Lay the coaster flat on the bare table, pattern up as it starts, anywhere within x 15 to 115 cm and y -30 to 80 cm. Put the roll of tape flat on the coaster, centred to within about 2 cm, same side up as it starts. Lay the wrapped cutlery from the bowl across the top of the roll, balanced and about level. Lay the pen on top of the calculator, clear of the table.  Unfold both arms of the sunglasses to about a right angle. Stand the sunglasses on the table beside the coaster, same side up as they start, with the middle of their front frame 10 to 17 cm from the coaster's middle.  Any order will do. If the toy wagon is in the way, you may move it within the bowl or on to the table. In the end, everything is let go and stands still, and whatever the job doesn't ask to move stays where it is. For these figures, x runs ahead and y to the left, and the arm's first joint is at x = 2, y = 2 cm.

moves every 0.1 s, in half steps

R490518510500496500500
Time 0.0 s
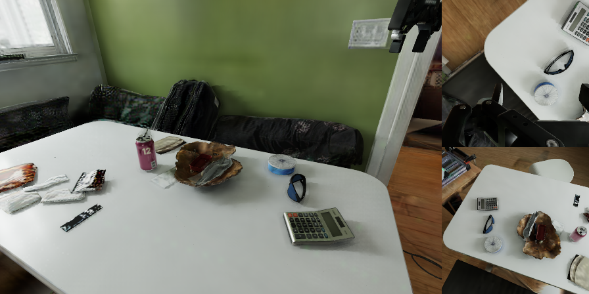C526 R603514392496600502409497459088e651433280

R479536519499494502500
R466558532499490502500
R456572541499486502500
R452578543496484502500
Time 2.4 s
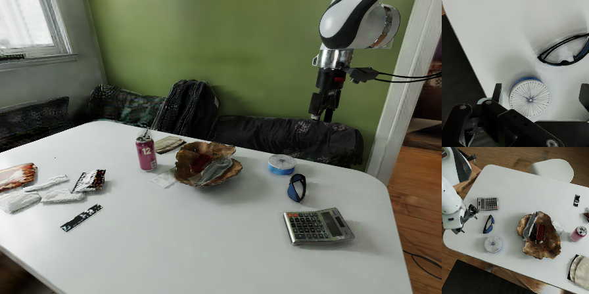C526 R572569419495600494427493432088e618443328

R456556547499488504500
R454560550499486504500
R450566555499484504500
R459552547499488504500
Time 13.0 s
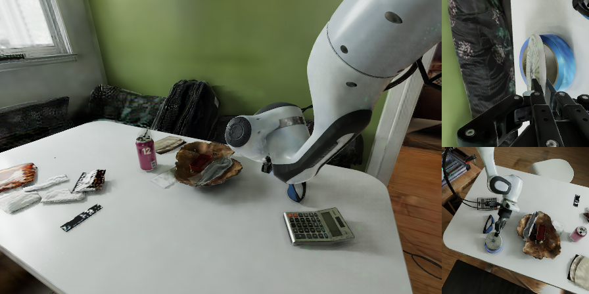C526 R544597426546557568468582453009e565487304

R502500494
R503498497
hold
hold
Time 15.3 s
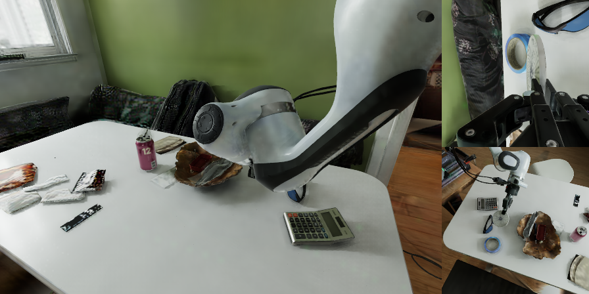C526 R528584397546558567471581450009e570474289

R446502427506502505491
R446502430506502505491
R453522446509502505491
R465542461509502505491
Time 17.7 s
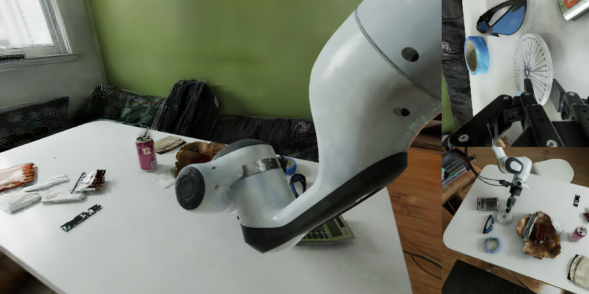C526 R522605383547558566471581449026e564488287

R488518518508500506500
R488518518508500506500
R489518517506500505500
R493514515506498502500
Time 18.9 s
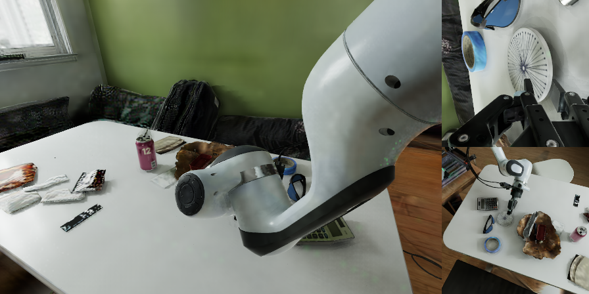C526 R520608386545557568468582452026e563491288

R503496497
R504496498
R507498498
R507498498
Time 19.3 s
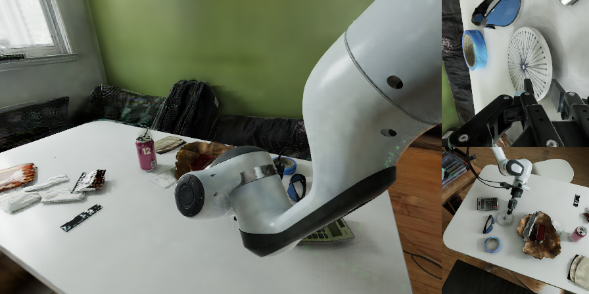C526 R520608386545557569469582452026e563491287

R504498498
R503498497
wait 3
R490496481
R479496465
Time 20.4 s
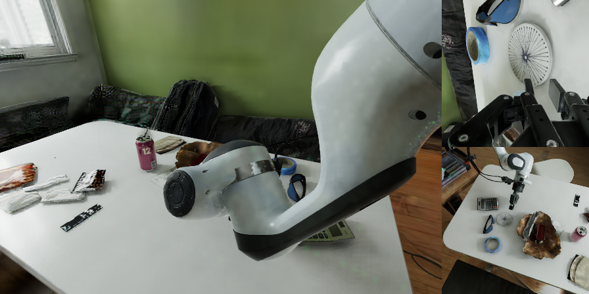C526 R516601381543558569467581452026e565486286

R537450546472514521500
R552476566463514526500
R545498555465512523500
R545510555463512526518
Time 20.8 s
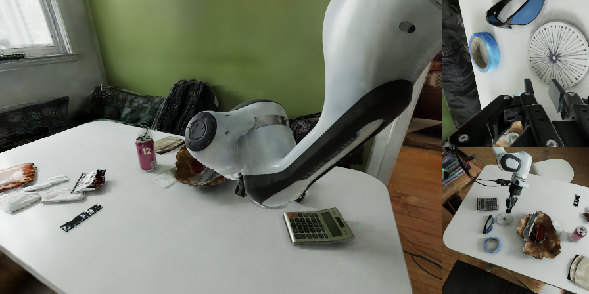C526 R522595392540570559456571446027e569475294

R540516549462512528518
R529516531467510525515
R530512540466510526506
R529510547463510529500
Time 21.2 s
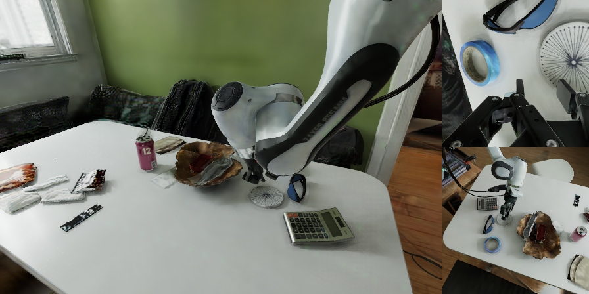C526 R529597400534582546445557439044e574469305

R522510539468508526500
R528506551467510527500
R530506555465510531500
R521508543468508526500
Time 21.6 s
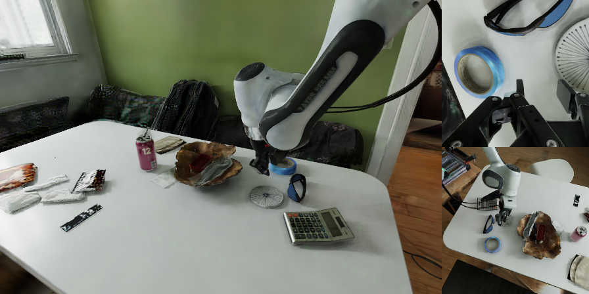C526 R534597408526592531435540435044e580466317

R527506553469508529500
R527506558467510530500
R516506550473508527500
R520508561470510530500
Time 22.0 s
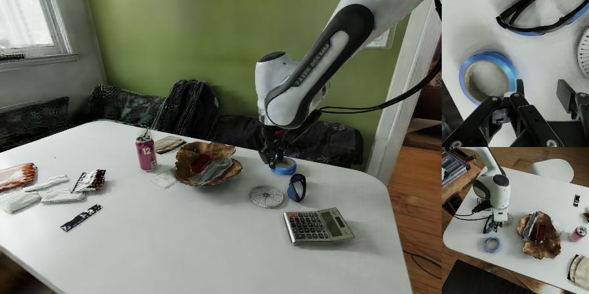C526 R541598416515598516428522435044e587464329

R519512562467510530500
R511514550471508526500
R509530543478506518500
R499544530484504513500
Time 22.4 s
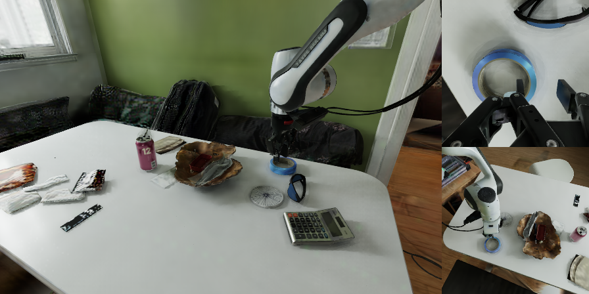C526 R545597423505600506423508436044e594464337

R491558521487502510500
R489560517488502508500
R488558518491500505500
R488552518493500505500
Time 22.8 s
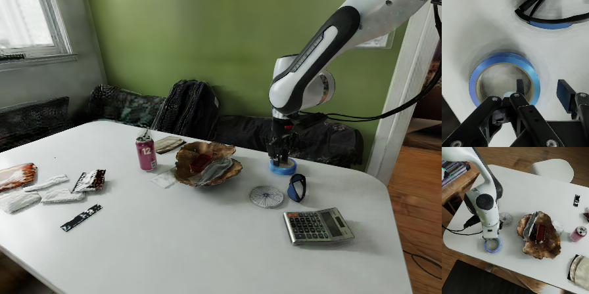C526 R546603424502600502423503436044e594467341

R486546517493500505500
R486544514495502506500
R487542515496502505500
R489542517496502505500
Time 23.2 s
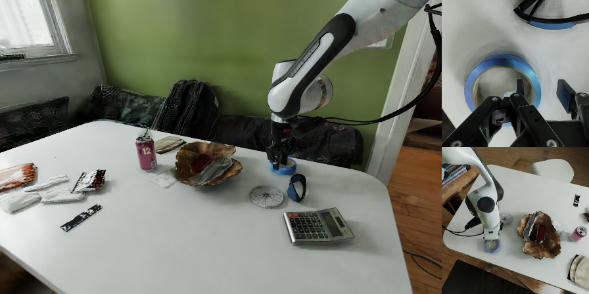C526 R546606424502600501423502436044e593470342

R489540517
R489536517498502506500
R489530517498502506500
R489526517498502506500
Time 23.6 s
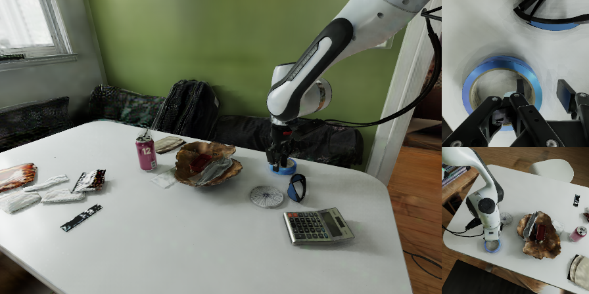C526 R546608424503600501423503436044e593471343

R489524517498502506500
R489524517498502506500
R489524517498502506500
R492522516
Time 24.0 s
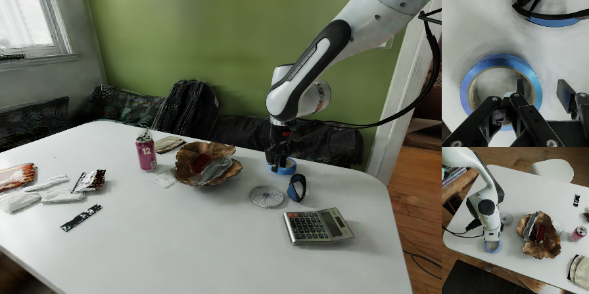C526 R545609425501600500422501437044e592472344

R494518513
R496510507
R496502502
R497496497
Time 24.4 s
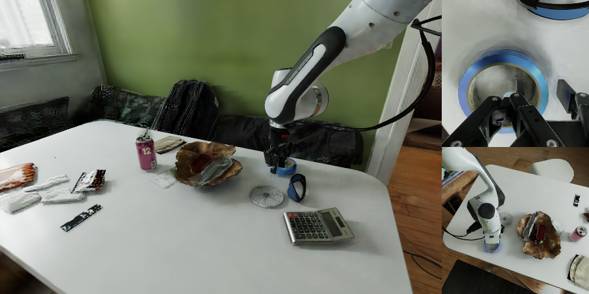C526 R544611427500600500422500437044e592475345

R498494496
R501494496
R504496495
R504496495
R504496495
R504496495
R504496495
R504496495
R504496495
R504496495
R504496495
R504496495
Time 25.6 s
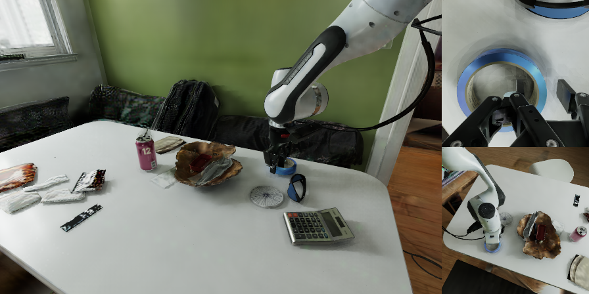C526 R544611426500600500422500437044e592474345

R503496497
hold
hold
hold
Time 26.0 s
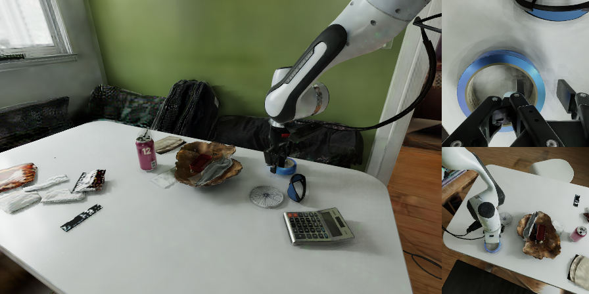C526 R544611426500600500422500437044e592474345

hold
hold
R502502501500500500460
R502502501500500500460
R499502502500500500460
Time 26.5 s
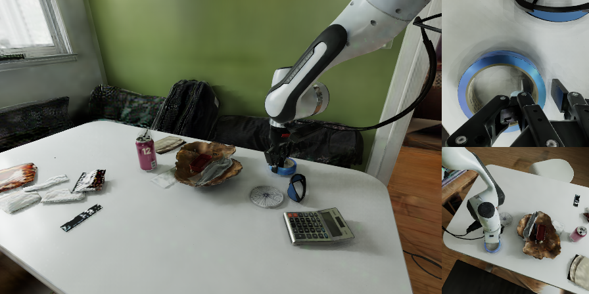C526 R544611426500600500422500437027e592474345

R499502502500500500469
R499502502500500500478
R499502502500500500487
R499502502500500500488
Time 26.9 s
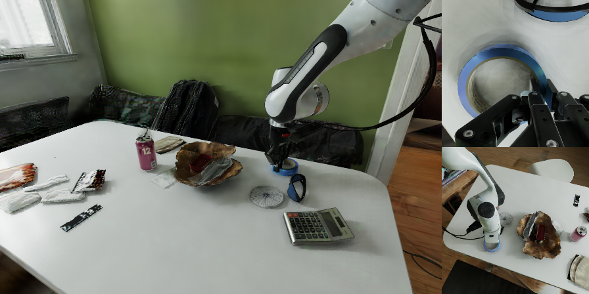C526 R544611426500600500422500437013e592473345

R499500502500500500488
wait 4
R499476502
R499450502
R495410493
R491374482
R478390454498512499490
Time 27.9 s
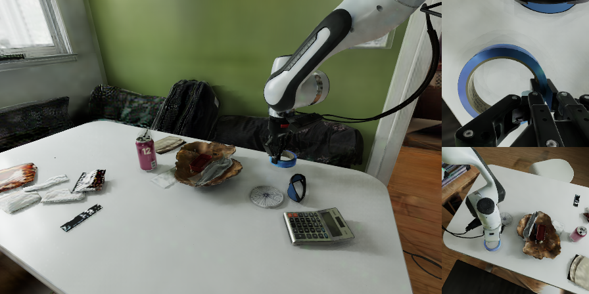C526 R542603427499600500423499437013e593470343

R470418429498524496490
R467454414498532496490
R462482407498534493490
R464494408499536494490
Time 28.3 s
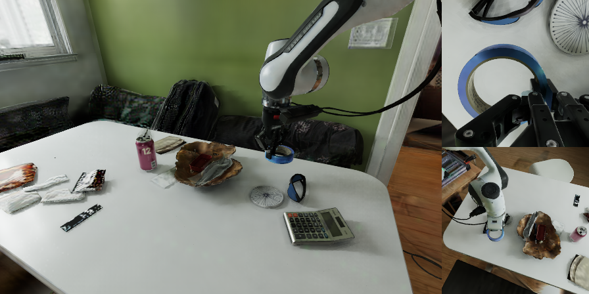C526 R534592416498600499415498448012e593462335

R462496414499536494490
R475494438501528496490
R473492442503530497490
R471490440503532497490
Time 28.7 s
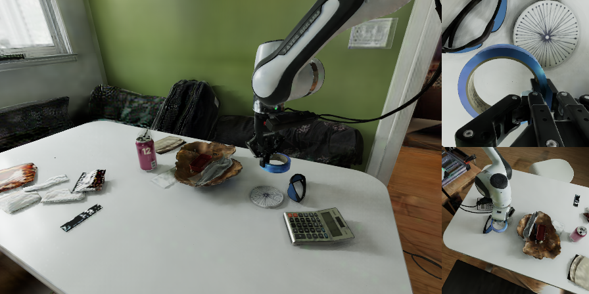C526 R527593405500600498408499461012e590461329

R463490431503536500490
R472490443503528500490
R470504442503528500490
R469516443503532500490
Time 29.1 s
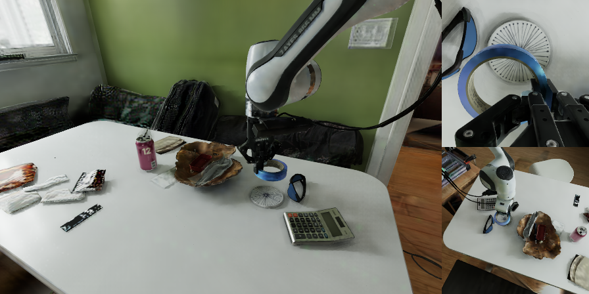C526 R521593396500600499404500472012e589460325

R476518454503528500490
R483534468503520500490
R491546485503512500490
R497556497503510500490
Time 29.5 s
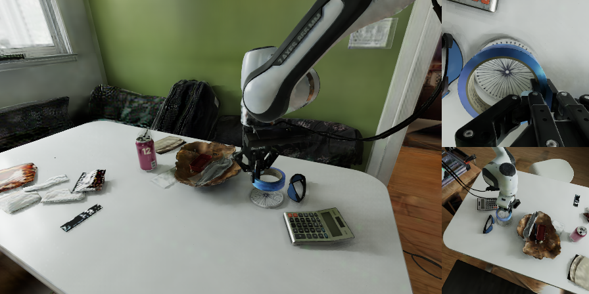C526 R518596389500600499402500480012e587461323

R497558503502508501490
R495546503502506501490
R490538502
R489530501
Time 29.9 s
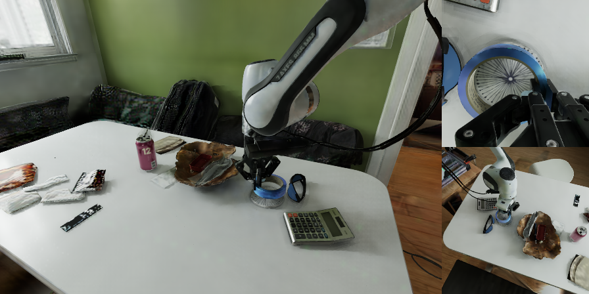C526 R519603389501600500402501482012e584464324

R487528503
R486528504
R486528504
R486530504
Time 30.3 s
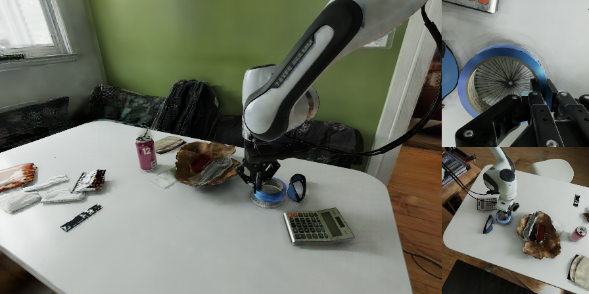C526 R519605389501600500402501482012e583465324

R485528506
R486522507
R486516507
R486512507
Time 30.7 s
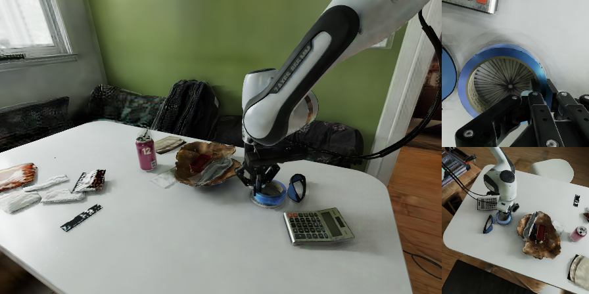C526 R520607389501600500402501482012e582466325

R486510507
R486510507
R488510505
R491508505
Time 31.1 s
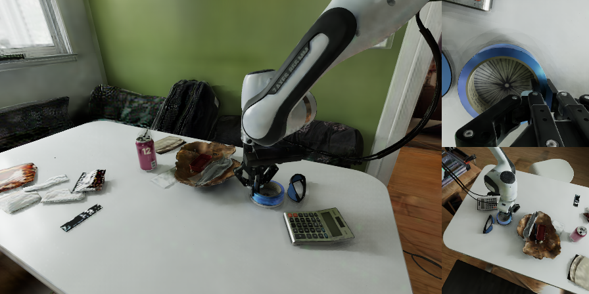C526 R518608389500600500401500483012e582467325

R495504503
hold
hold
hold
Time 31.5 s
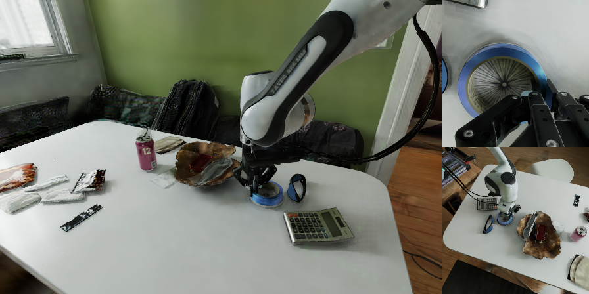C526 R517609390500600500401500484012e582468326

hold
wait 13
R503498497500500500524
R503498497500500500524
R503498497500500500523
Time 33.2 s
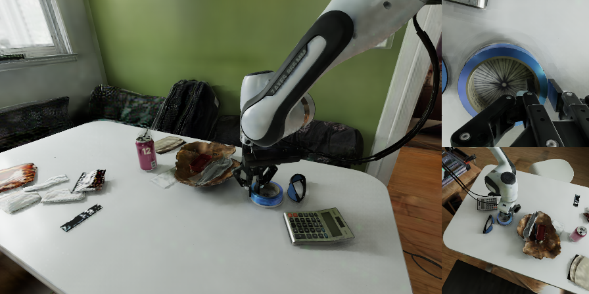C526 R517609390500600500401500484026e582468326

R503498497500500500514
R503498497500500500505
R503498497
R501498498
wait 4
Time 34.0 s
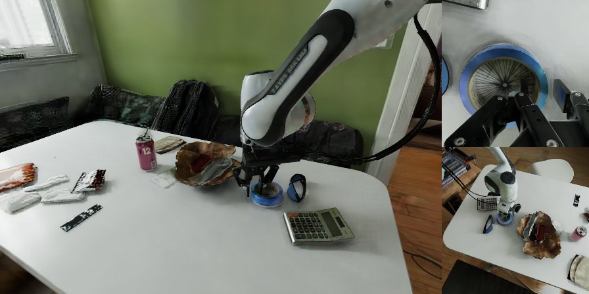C526 R518608389500600500401500484036e582467326

hold
R500476500
R500452500
R515420504500504500500
R532398505500510497500
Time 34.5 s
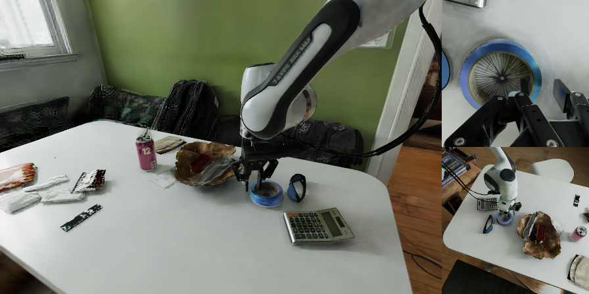C526 R517602390498600501401498485036e584464325

R565418509498522496500
R589448511498532496500
R586478508497532495500
R590500509497534495464
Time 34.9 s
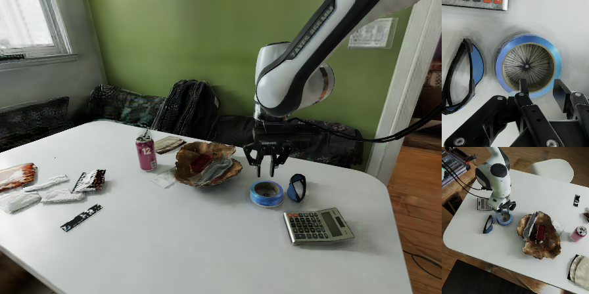C526 R527594393499600500400499499034e590457322

R588508513498536496464
R578508515500534500468
R580506519502536501477
R583504522500540503486
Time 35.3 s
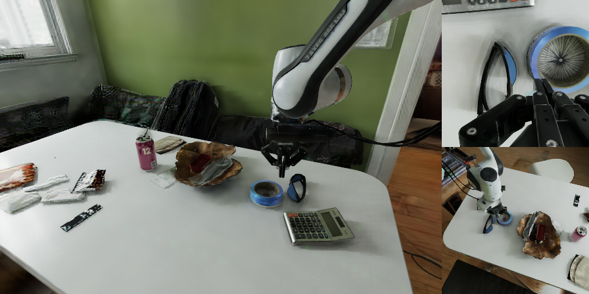C526 R540596395501600500401501517002e593454323

R574502520500536503500
R572510520500538503500
R569520520500542503500
R547516515500532503500
